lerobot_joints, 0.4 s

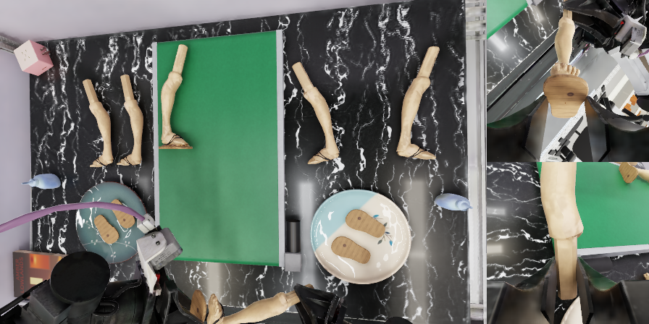R joints -11 44 14 -27 -75 -82, 178 -182 110, 32 92 -22, 88 -20 43, 21. L joints -40 101 104 -67 39 -29, 212 -21 269, -13 -70 -70, -28 -65 71, 42. Camera 453 -198 705, -1 20 -98, -1 -98 -20
{"right_j1.pos": -11.2, "right_j2.pos": 43.9, "right_j3.pos": 13.8, "right_j4.pos": -27.2, "right_j5.pos": -75.0, "right_j6.pos": -82.3, "right_grip.pos": 24, "left_j1.pos": -39.8, "left_j2.pos": 101.0, "left_j3.pos": 103.8, "left_j4.pos": -66.8, "left_j5.pos": 39.2, "left_j6.pos": -29.1, "left_grip.pos": 48}

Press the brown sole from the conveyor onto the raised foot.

{"right_j1.pos": -11.2, "right_j2.pos": 43.9, "right_j3.pos": 13.8, "right_j4.pos": -27.2, "right_j5.pos": -75.0, "right_j6.pos": -82.3, "right_grip.pos": 0, "left_j1.pos": -41.2, "left_j2.pos": 101.1, "left_j3.pos": 102.4, "left_j4.pos": -64.1, "left_j5.pos": 37.7, "left_j6.pos": -30.9, "left_grip.pos": 0}
